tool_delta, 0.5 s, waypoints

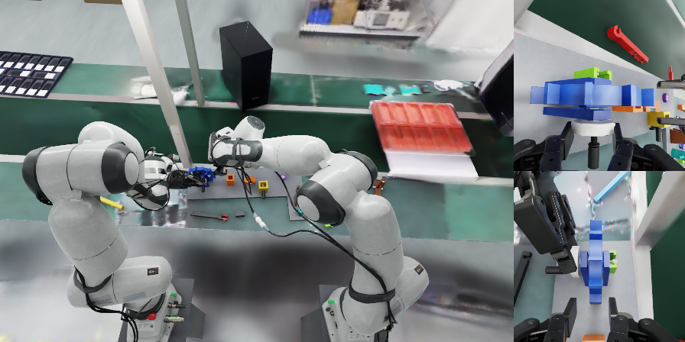R -153 1047 659, -48 87 0, -3 -2 100, 39. L -227 1096 619, 67 67 32, 70 -71 2, 46. Camera 1185, 2 85 53, 100 -2 0

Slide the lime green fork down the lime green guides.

R501501500500500500501 L503500501500500500466
